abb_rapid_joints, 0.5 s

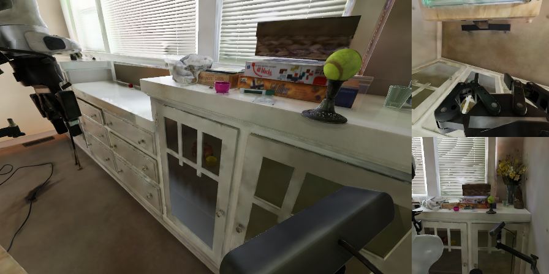R joints 5 -40 18 -158 1 119 18, 311 96 -53, 2 -15 -99, 0 99 -15, 61. Camera 116 -371 136, 81 38 -46, 44 -90 3
MoveAbsJ [4.6,-39.7,18.3,-158.2,1.3,119.3,18.3], vmax, fine, tool0;
g_MoveTo 61.4;

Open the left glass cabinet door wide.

MoveAbsJ [-0.3,-31.8,12.7,-161.8,-1.5,135.1,11.3], vmax, fine, tool0;
g_MoveTo 61.9;
